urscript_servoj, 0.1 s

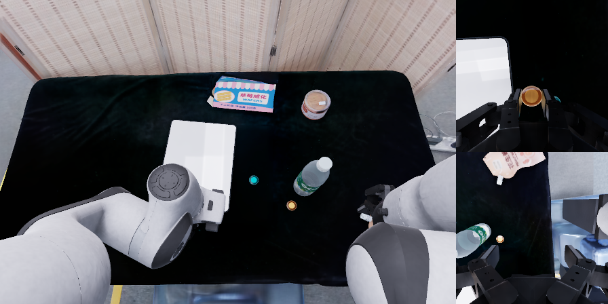R joints -1 -40 1 -154 0 113 45, 327 -254 302, -3 0 -100, -100 2 3, 85. L joints -1 3 -20 -156 1 159 28, 372 105 79, 0 -1 -100, -100 8 0, 26. Camera 240 -6 857, 39 4 -92, 8 -100 -1
servoj([-0.0165, -0.6899, 0.0101, -2.6942, 0.0028, 1.9736, 0.7916]) # right
rq_move(0) # right
servoj([-0.0116, 0.0489, -0.3475, -2.7314, 0.0105, 2.7815, 0.4896]) # left
rq_move(176) # left

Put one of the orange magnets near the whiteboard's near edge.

servoj([0.0232, 0.1670, -0.2874, -2.5857, 0.1051, 2.7418, 0.5434]) # left
rq_move(253) # left
